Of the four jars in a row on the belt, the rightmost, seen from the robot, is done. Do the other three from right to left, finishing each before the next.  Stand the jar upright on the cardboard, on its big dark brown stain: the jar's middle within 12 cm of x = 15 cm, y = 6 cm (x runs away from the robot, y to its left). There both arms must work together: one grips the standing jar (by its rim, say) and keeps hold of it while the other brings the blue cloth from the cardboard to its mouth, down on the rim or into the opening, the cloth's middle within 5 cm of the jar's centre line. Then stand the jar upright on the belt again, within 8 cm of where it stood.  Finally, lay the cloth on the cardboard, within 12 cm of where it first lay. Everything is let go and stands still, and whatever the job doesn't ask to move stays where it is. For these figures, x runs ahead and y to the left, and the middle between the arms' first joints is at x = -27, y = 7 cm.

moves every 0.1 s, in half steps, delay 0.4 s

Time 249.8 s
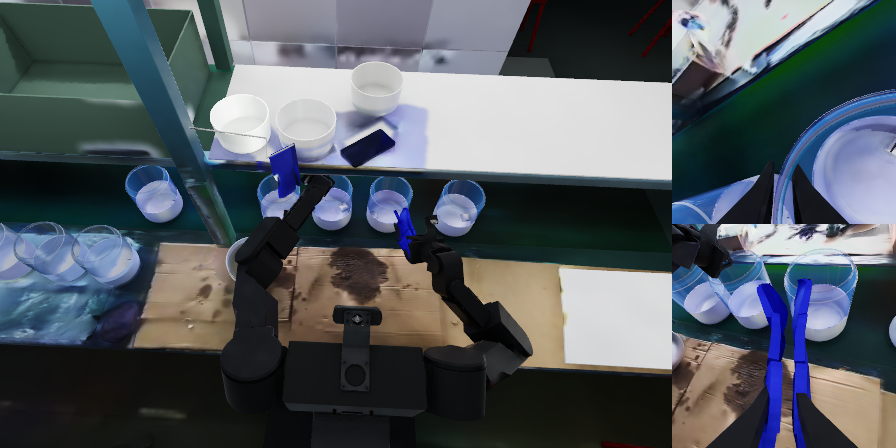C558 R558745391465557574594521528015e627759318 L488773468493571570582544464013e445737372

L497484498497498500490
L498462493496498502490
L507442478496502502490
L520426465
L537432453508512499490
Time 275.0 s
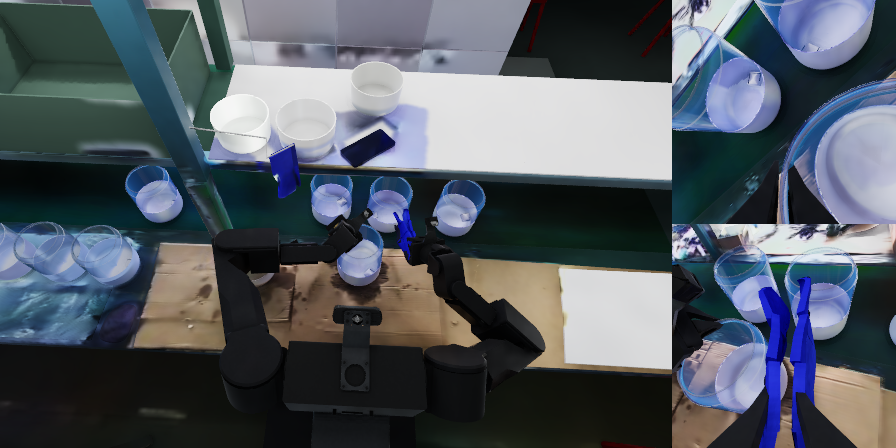C558 R558745390465557575594521528015e631752319 L514768413511574566567543440006e434723373

L503496500
L502496501
L502496501
L502496501
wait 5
R481502508 L502504497502502501494
R461506515 L504512495503500502494
R433508521 L504512495
R422516523 L502512494
R426518527 L502512494e505488504
R430522525 L501512493e506486505
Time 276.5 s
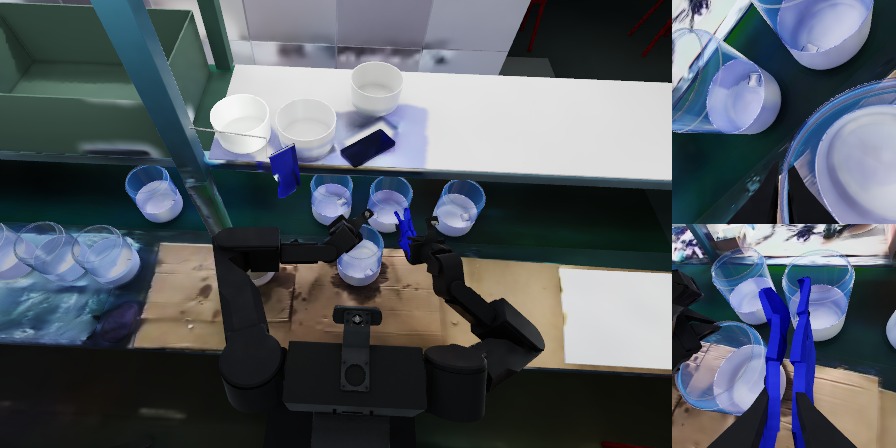C558 R556744391466555576594520528015e629753322 L515768413511573567566545440006e435722373

R439524524 L503510492
R457522517 L501508496
R471528508497500500490 L498510496
R485532503499500502490 L498508496
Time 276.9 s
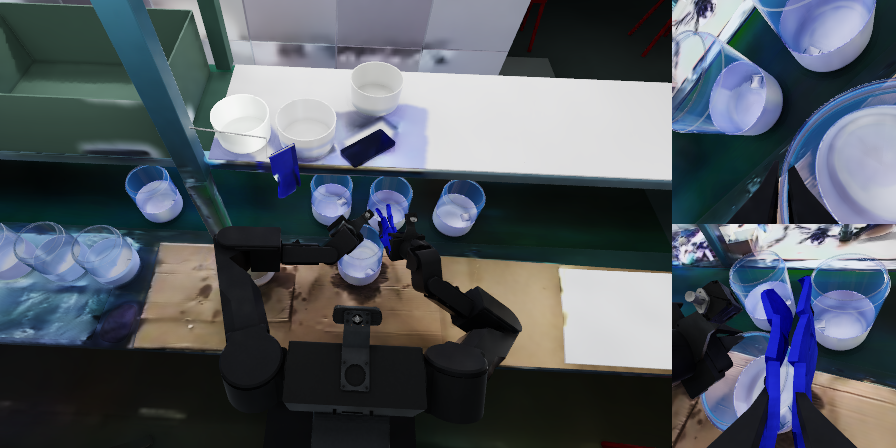C558 R542746395464555576593521529015e619756333 L515767413511572568566546440006e436721374

R484538498496500502490 L498508496e503488502
R485538491492500504490 L500508497e505486504
R483526489495500504490 L501508496
R486522489 L499508494
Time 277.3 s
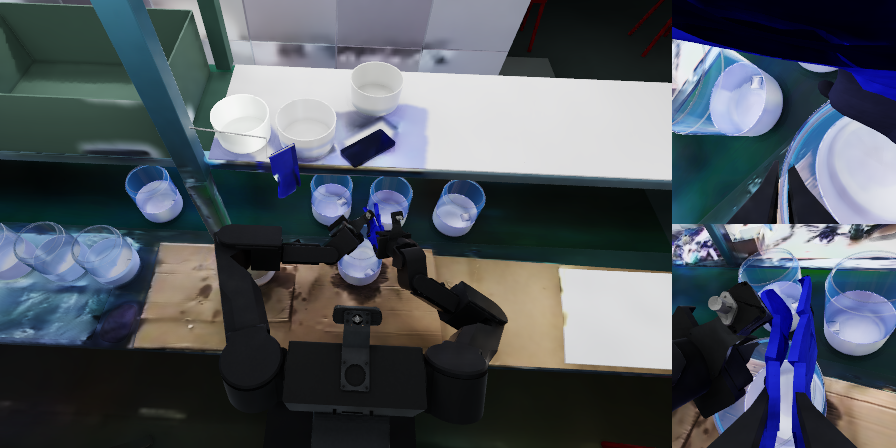C558 R535749397463554576593522529015e613758336 L515767413511572568566546440006e437719374

R489518491 L499508494
R489516489496500502490 L498508496
R488516486496500505490 L500508497
R484516485496498505490 L500508497
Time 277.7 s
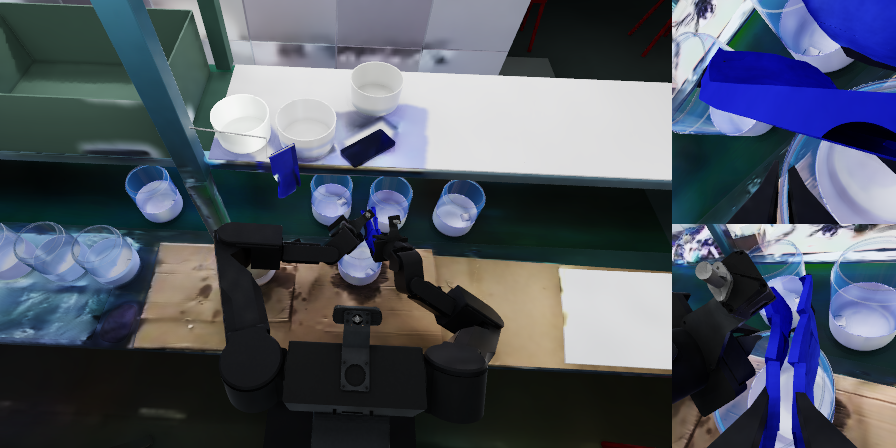C558 R533753396463555575593524528015e611761335 L515767413511572568566546441006e437718375

R487518485 L498508496e505486504
R490514487 L499506494e505486504
R491514488 L501506496
R492514491 L500506497
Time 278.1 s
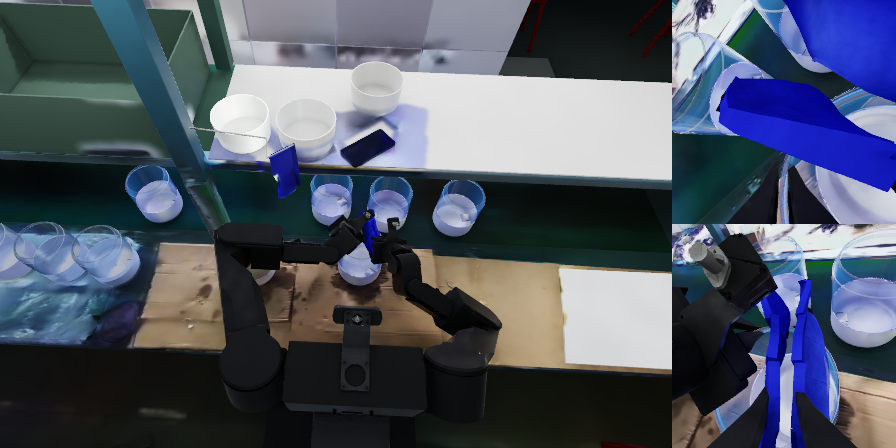C558 R533754395462554575593526527015e610763334 L515767413511572568566546441006e437717375

R492514491 L500506497
R492514491 L500506497
R492514491 L500506497
R492512491 L498506496
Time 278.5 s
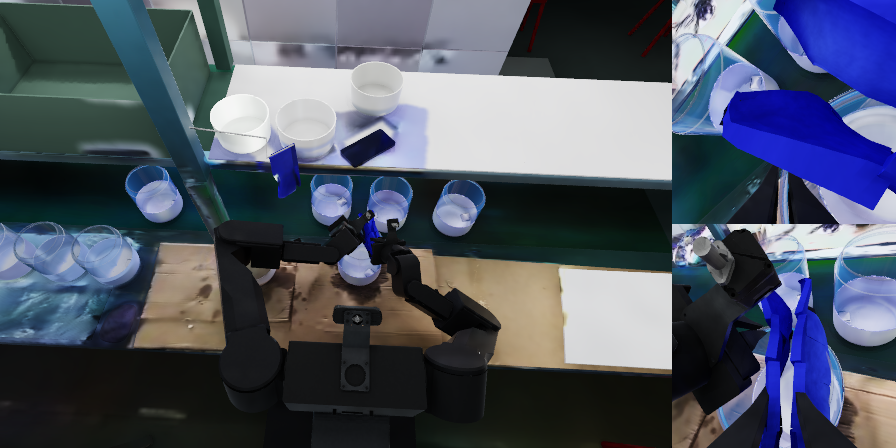C558 R532754395462554575592527527015e610763334 L515767413512572568566546440006e438716375

R495512494 L498506496
R495512494 L498506499
R495510496 L497506500
R497506498 L497508500
R497506498 L497506500
R500504497 L497508500
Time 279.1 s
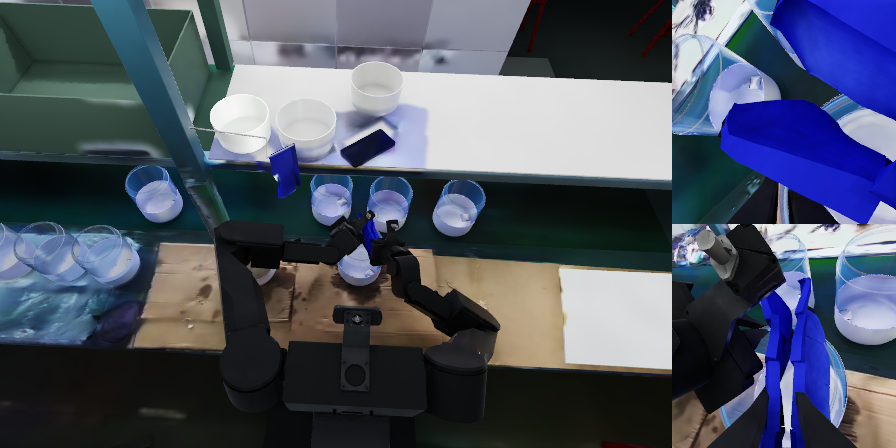C558 R531754394461554575592527528015e609764334 L516767412512572568566546440006e438716375

R498504496 L497506500
R498504499 L496506502
R498506499 L497508500
R498504499 L494508501
L496506502
R498504499 L496506502
R498504499 L494506501
R500504497 L494508501
L496506502
R515490504 L496506502
R529478508 L494508501
R553460516 L494508501
R576444526504506501490 L494508501
R576436529509508502490 L496508502
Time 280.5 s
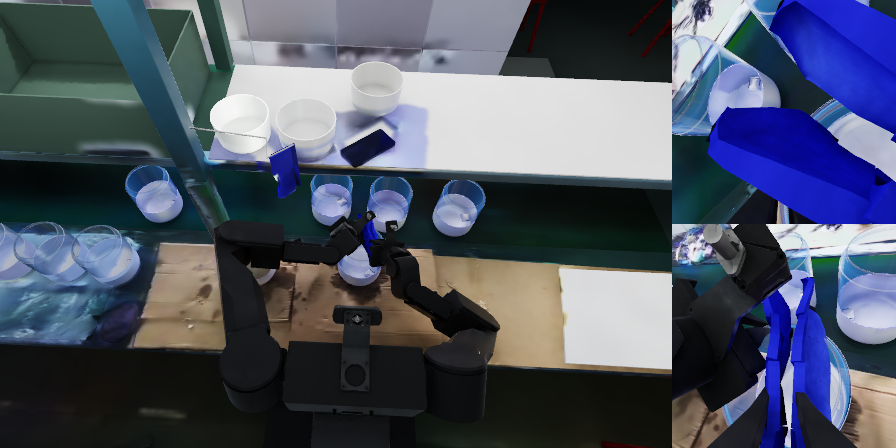C558 R531755393460555573592528528014e611763333 L516767412512572568565546440006e438716375

R568468517508510509490 L494492501
R563508500503512515490 L494476501
R560532488498512516490 L496466502
R553532488501510516490 L481460508500498500494
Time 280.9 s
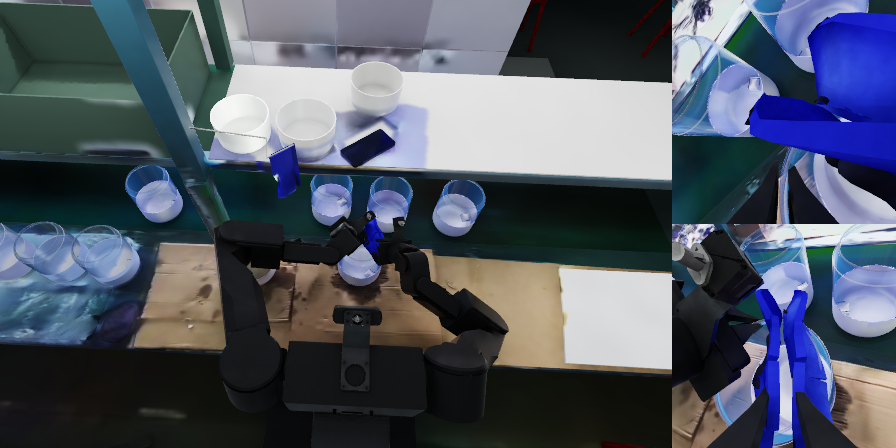C558 R540751395459557571591530528015e616762327 L516767412512573568566546440007e438716375

R550528491505512516490 L466450514504494498494e471454495
R551542486501512516490 L457442520506492495494e463450492
R550548488496512515490 L442446529508490496494
R552550492497512513490 L433456531508488496494
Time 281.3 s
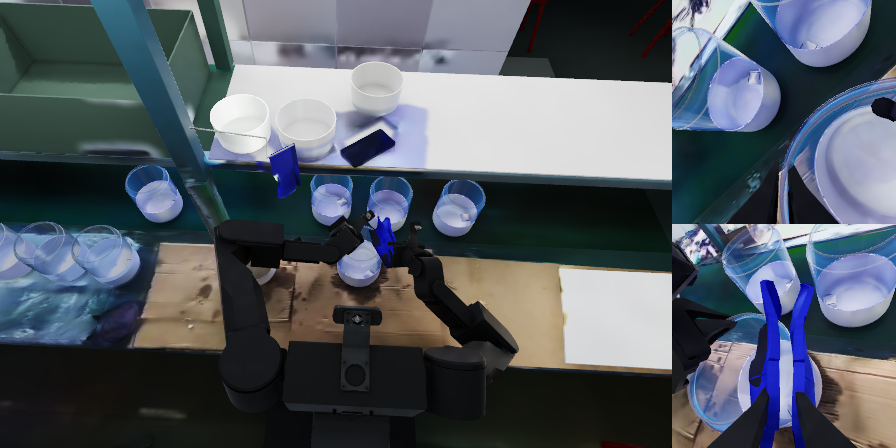C558 R547758392456554572588540524015e620766316 L514767411509575565565545439006e437714375

R554550496497512513490e502516418 L426464531506486495494
R549532505498512506490e501508450 L453464522506490495494
R544530511501512506490 L457464523506492495494
R539530512504510511490 L452464526506492495494
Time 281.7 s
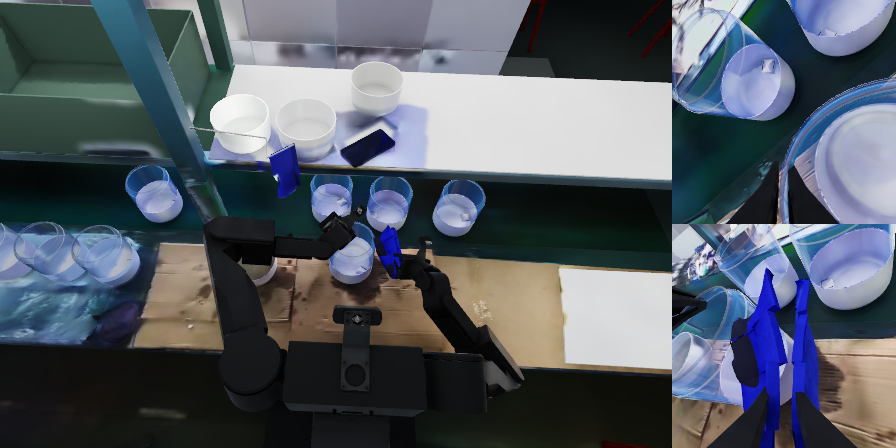C558 R551769386451549572583552520015e622771300 L504765414504575566568546443006e431710374

R550560504497512513490 L427464532506486495494
R543540510498510506490 L442466529508488496494
R542536517499510504490 L451466531507488498494
R538534522505510506490 L450466535506488495494
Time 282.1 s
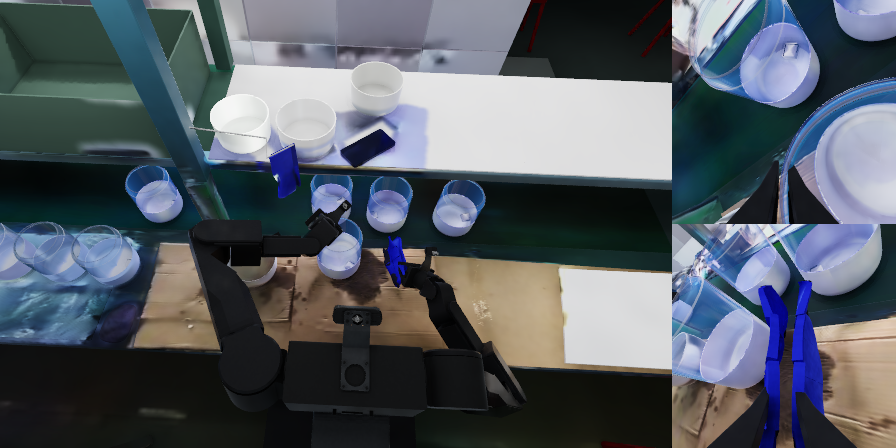C558 R556778384450547573580558517014e621773288 L494765417501575566572545447006e423709370

R548562517498512509490 L429464543506484495494
R537542514498508506490 L437464539508484496494
R543524520499510502490 L442468539507486498494
R543514523505508504490 L447466542508488496494
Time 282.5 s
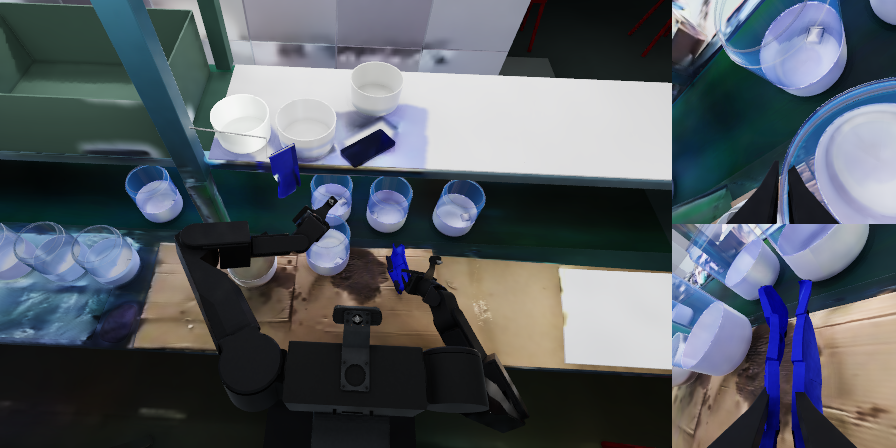C558 R560790383449545573576564514014e621774280 L482764420496576565575545452006e416708366

R547526521503508502490 L428464551508482496494
R542522517500508500490 L437464542508484496494
R543508520503508500490e501500498 L441466543507486498494
R550500524506506499490e504496498 L445466546507486498494
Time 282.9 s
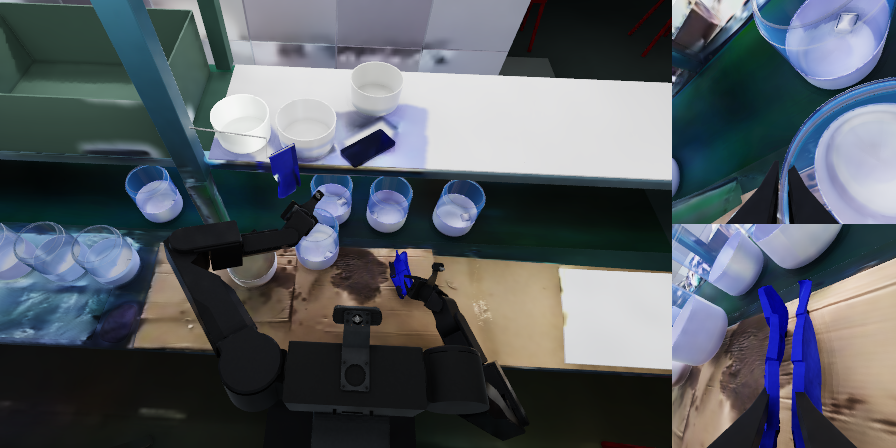C558 R563796383448544573574566512014e620774277 L474765424493576565578545456006e411708364

R557510521503508500490 L430462557510482497494e479500484
R547508518501508498490 L445460546508484496494e479500484
R548508517500508497490 L442466546509482495494
R552514518500506497490 L442478549507486498494
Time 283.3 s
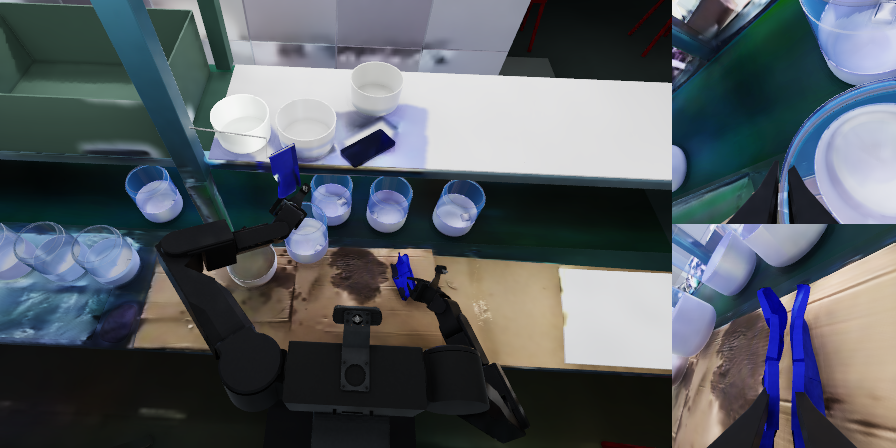C558 R567801383448544573573567512014e620774276 L464765430487576564581546462006e408707361

R561518519500508497490 L430478557506482499494
R559516518498510496490 L427472565507478498494
R553516516496510495490 L435472568505478496494
R545514514496510495490 L456468554507484498494
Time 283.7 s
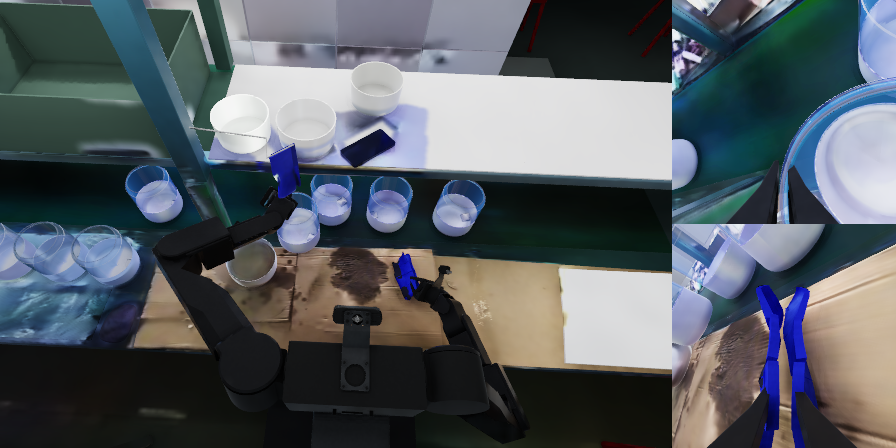C558 R568801384446541573572568514014e621774276 L455763438483575564583546469006e407708360

R533510513496508495490 L470466552508488496494
R529508512498506496490 L472464556508488496494
R525506510 L468460564508484496494
R520500510 L467458563508484496494
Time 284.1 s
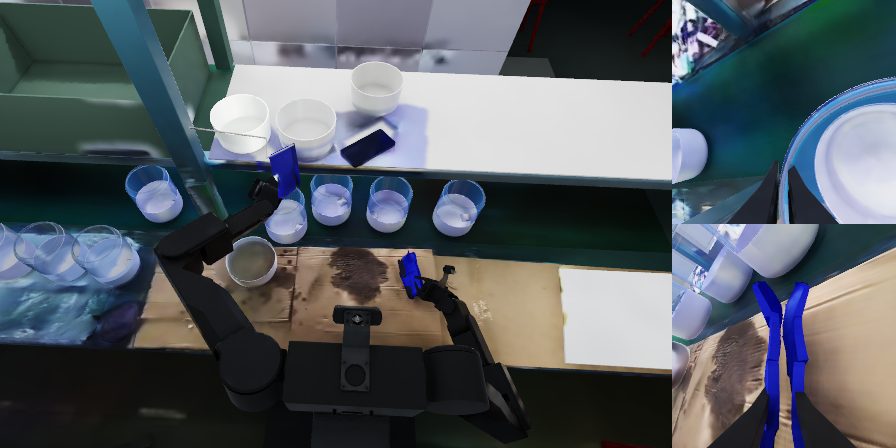C558 R572802385448542575572568512014e622773275 L442765447474575561586547479006e408708361

R510486510 L470462558510486497494e522500514
R505486509 L474470553510488497494e522504514
R502488507 L484492533508492496494
R502488507 L489510514505494496494
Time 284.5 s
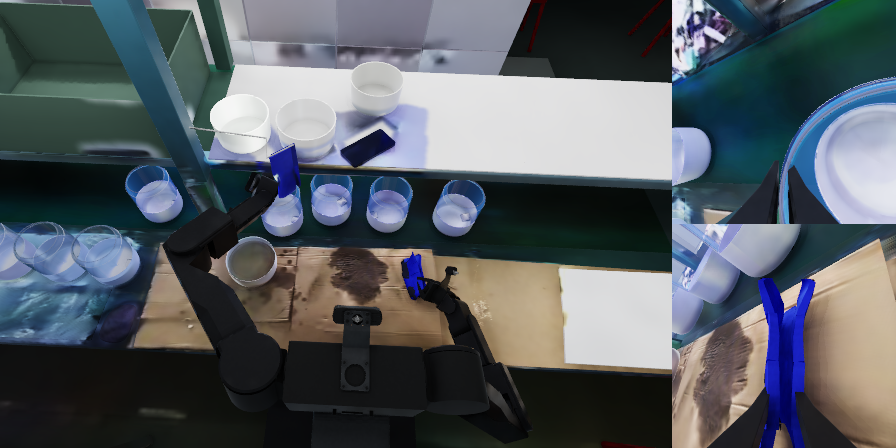C558 R575805385450544575573567509014e622773276 L438766455470576558587546484006e412709364

R502492504 L494512505
R500492503 L497494508
R500496503 L500486510505498496494
L500484513505498496494
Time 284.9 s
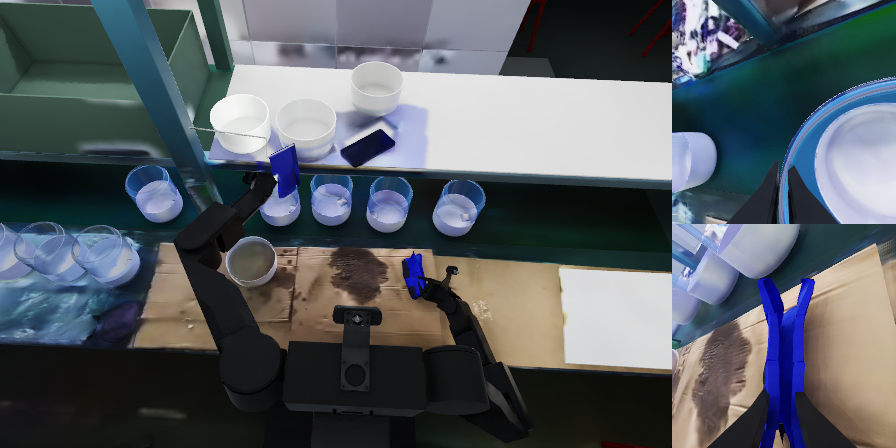C558 R576805386451544575574567509014e622772276 L435767461468574559588547489006e416711367

L499490512505498496494
L499490512505498496494
L498496509
L499496507
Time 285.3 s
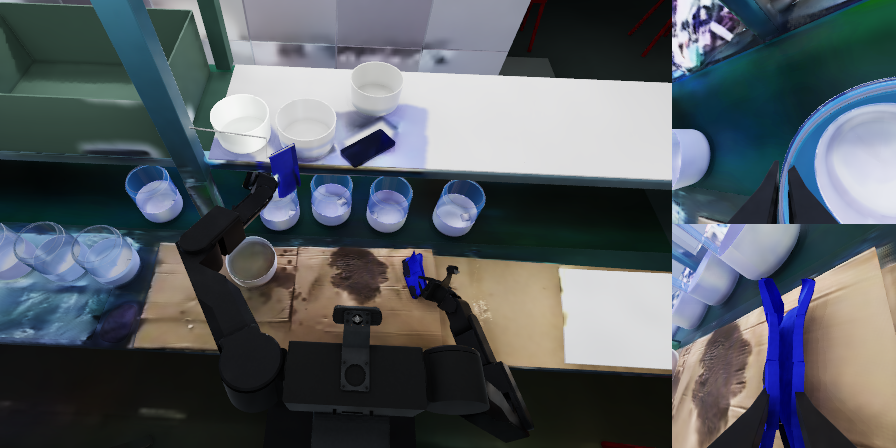C558 R576804386451544575574567509014e622772276 L435770460468574559588547489006e417713367

L502496504
L505496504
L505496504
L505496504
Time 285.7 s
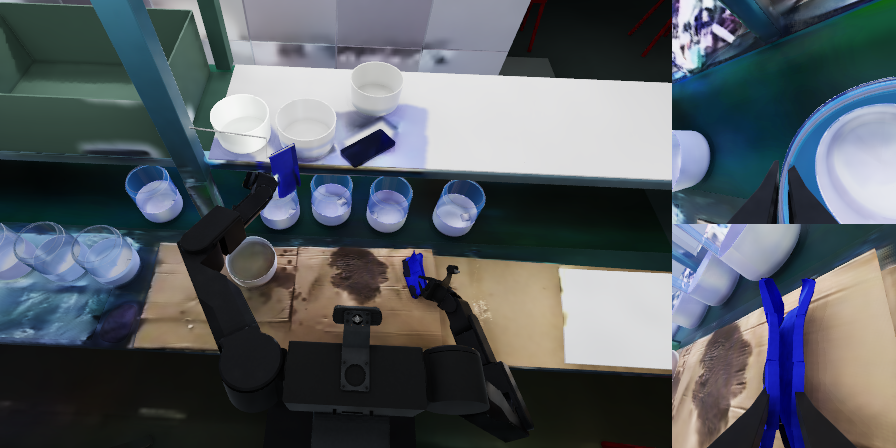C558 R576804386451544575574567509014e622772276 L434771461468573560588547490006e417713367

L505496504
L505496504
L505496504
L503496502
L502496501
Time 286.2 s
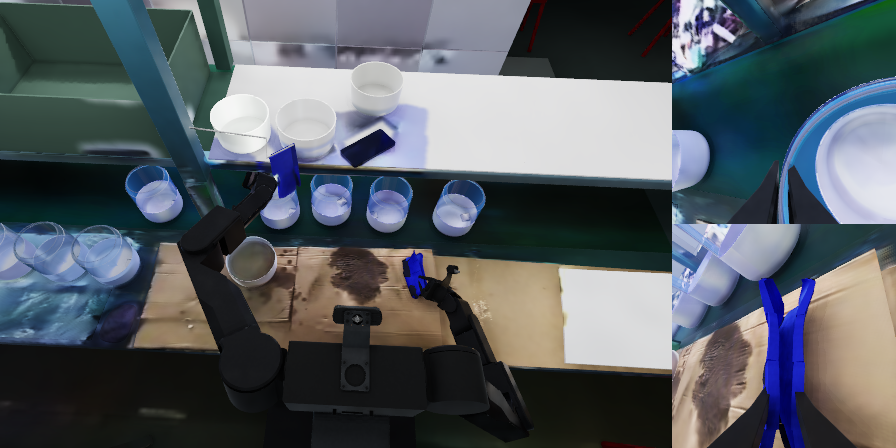C558 R576804386451544575574567509014e622772276 L434771461468573560588546491006e417714367

L502496501
L502496501
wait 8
L500496500500500500514
L500494500500500500514
R500500500500500500531 L498492499500500500535
R500500500500500500531 L494490498499500502525
R515494491500500500525 L498478499507504501514
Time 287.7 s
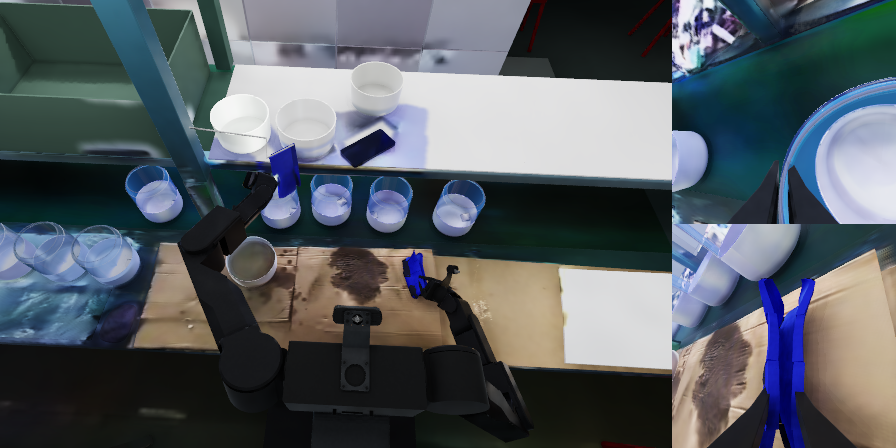C558 R576804386451544575574567509014e622772276 L435771462468573560589546491007e417714367

R529486485500500500506 L507466501514506498500
R541480476498500493500 L516452495521510496500
R537474468497498488500 L518438493528514496500
R517452468499494479500 L526440477529516495500
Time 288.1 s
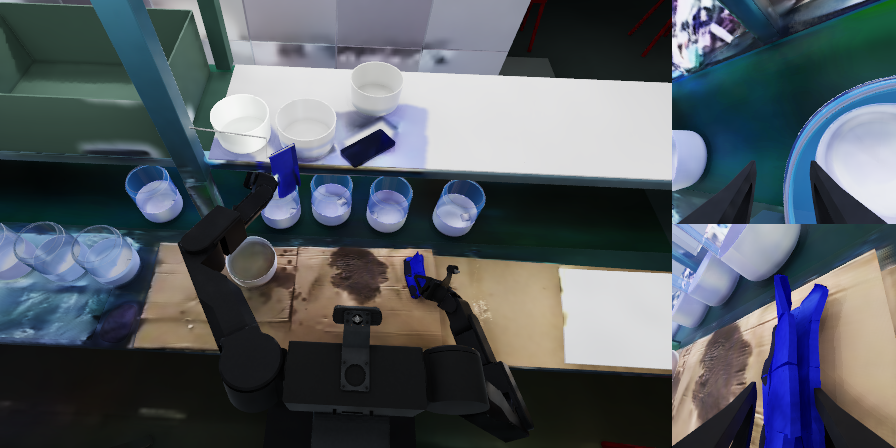C558 R578803386451543576574567509044e624771275 L437769462470573562589545490042e416714366

R506442466498494470500 L533448464529516492500
R495436471500490470500 L531474443519512489500
R490440474502490474500 L521508423505508486500
R496454476500494477500 L516518421501506488500
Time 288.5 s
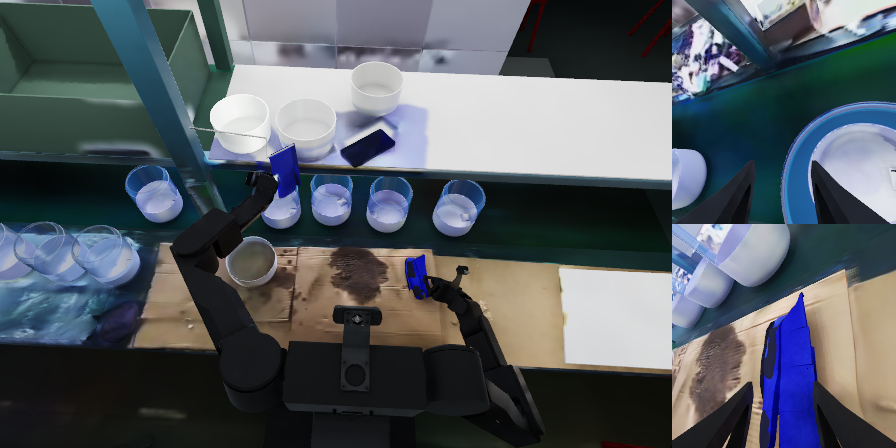C558 R585800382455550574579561506044e628766273 L441759461477561576590543492042e411713363

R492468478499494484500 L511512427501504488500e459532458
R491480483501494488500 L513508437501506488500e467530462
R494490485499496492500 L510510445502504491500
R495494486496496492500 L503506454502502494500
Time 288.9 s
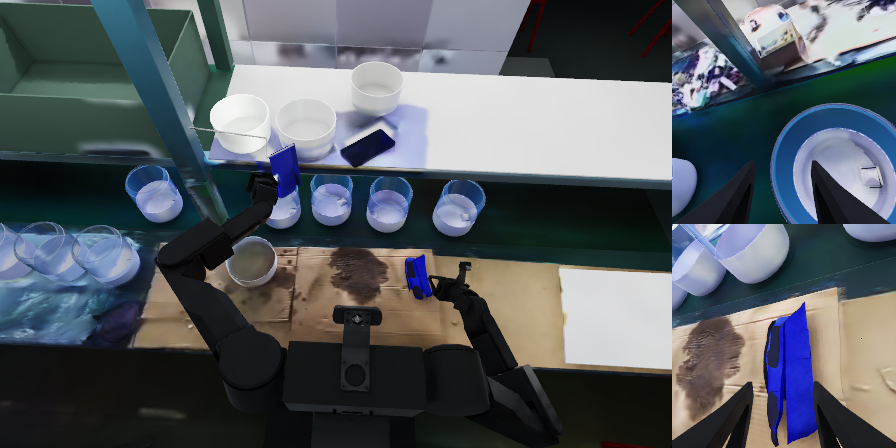C558 R586789379464558573589545508044e634760272 L445755450486555582593535492042e403716357

R495494486498496493500 L503504464501502496500
R493496489e501500496 L498506476
R493500492e498502496 L496508479498500499500
R495504494 L493508479500500497500
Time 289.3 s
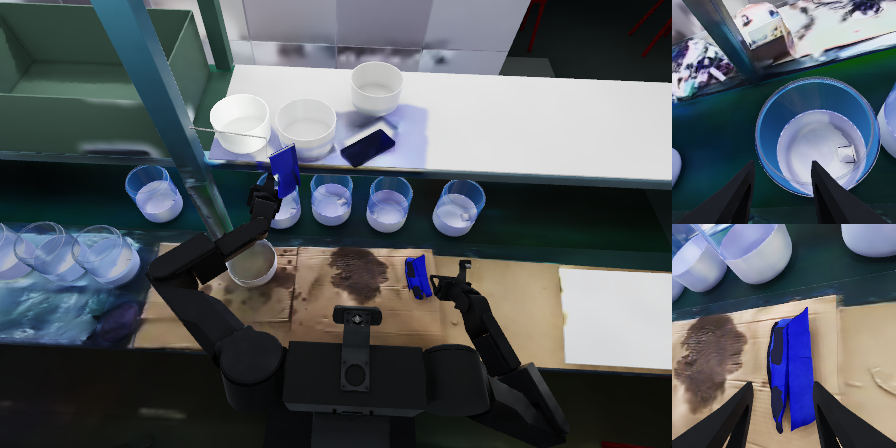C558 R586785377466560572591539510044e636757272 L448756441492554583595528491042e398720351

R495502494 L493510477
R496504495 L493510477498500499500
R495502494 L496506476
R496502495 L496508476500500497500
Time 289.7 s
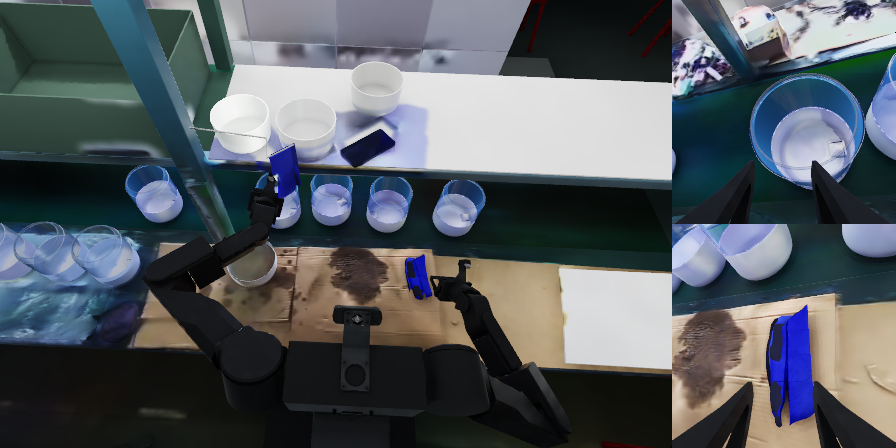C558 R586784377467561572592537511044e636756272 L450756437494554584596526490042e397721350

R497502498 L493508482
L491510488
L491506493
L491506493
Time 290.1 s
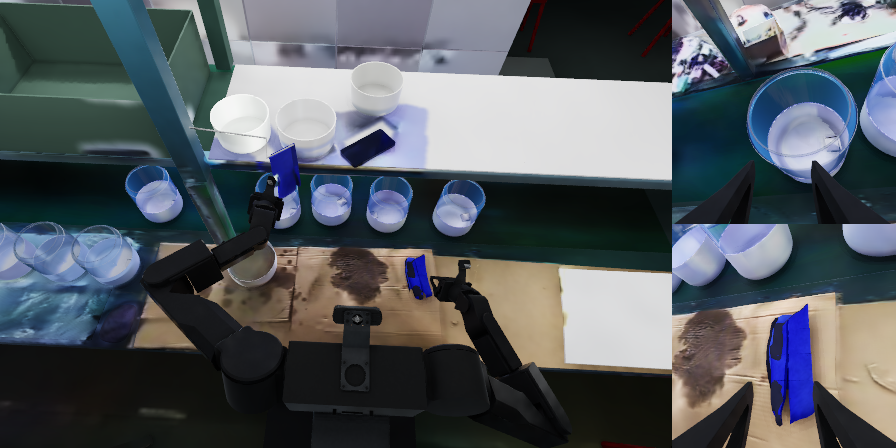C558 R586785376467561572592537511044e636756272 L450756434496554584597524490042e396721348

L491506493
L491506493
L492504494
L497504498
hold
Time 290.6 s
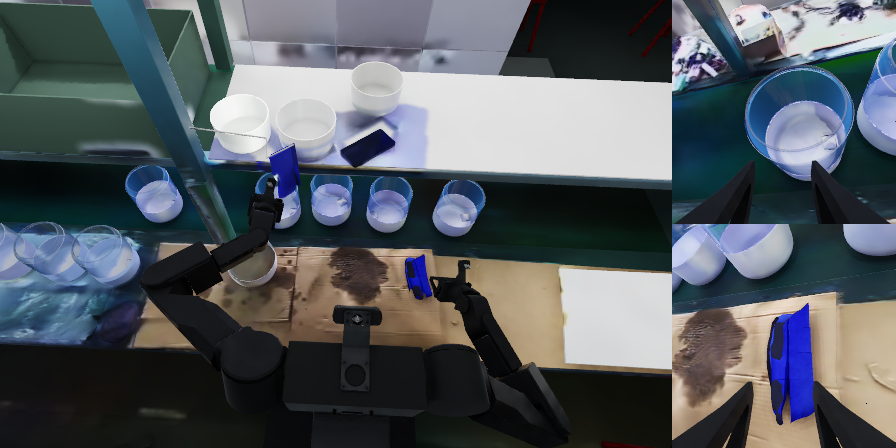C558 R586785376467561572592537511044e636756272 L450756434496554584597524490042e395722347

hold
hold
hold
hold
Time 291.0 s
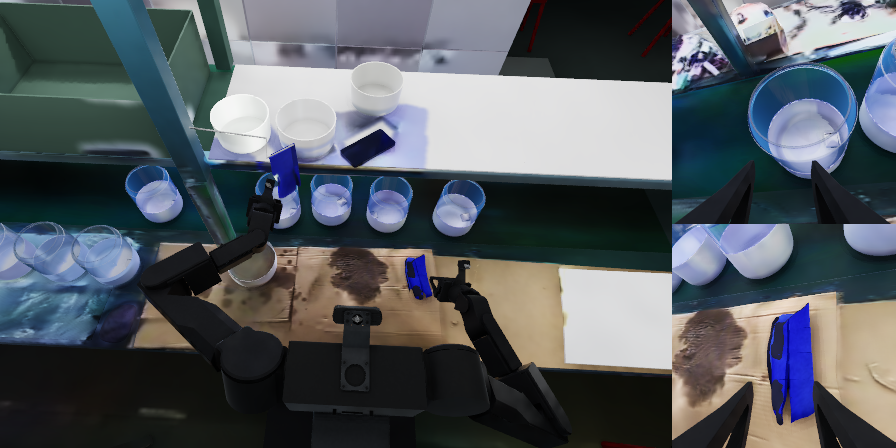C558 R585785376467561572592537511044e636757272 L449757433496554584597524490042e395722347

hold
hold
hold
hold
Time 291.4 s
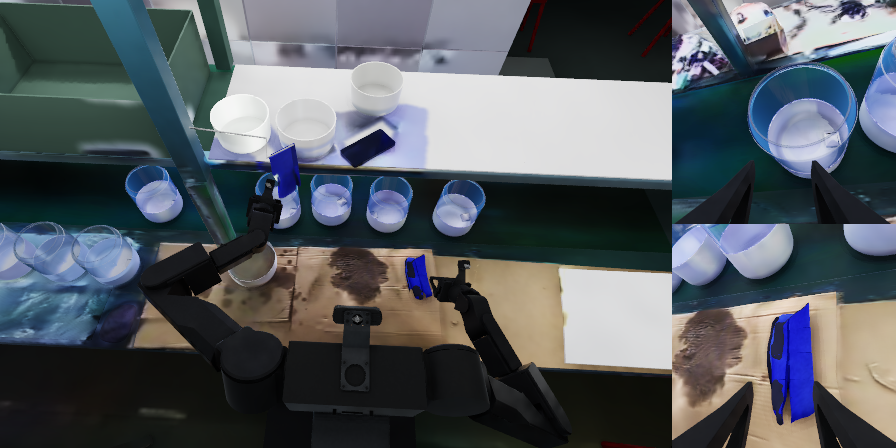C558 R585785376467561572592537511044e636757272 L449757433496554584597524490042e395722347

hold
hold
hold
hold
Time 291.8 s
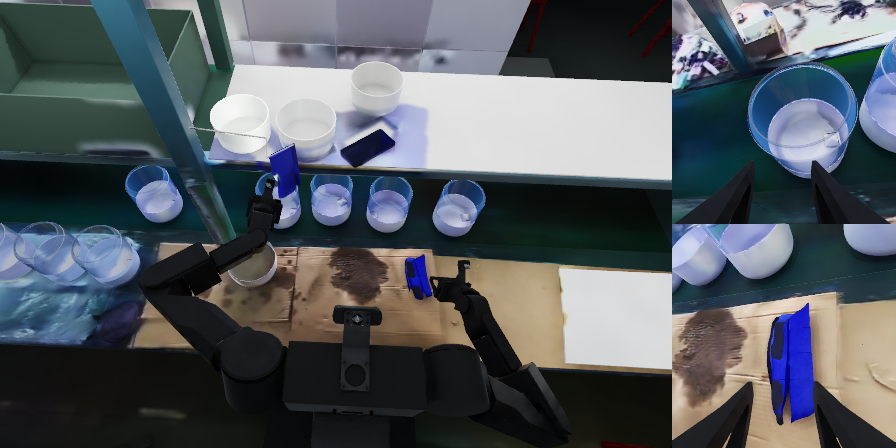C558 R585785376467561572592537511044e636757272 L449757433496554584597524490042e395722347

done
